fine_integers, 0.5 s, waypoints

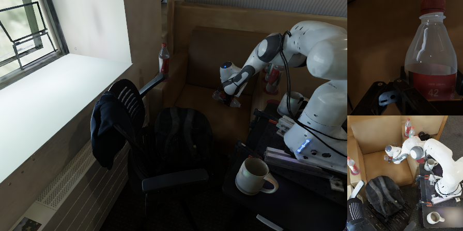R 440 -523 -281, -15 -31 -94, 3 95 -32, 63. Camera 119 683 588, 43 -63 -65, -82 -57 1
44028,-52344,-28097,-750,-29583,4771,6275

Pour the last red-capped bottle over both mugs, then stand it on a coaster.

43947,-52386,-27383,-798,-29689,4800,2220
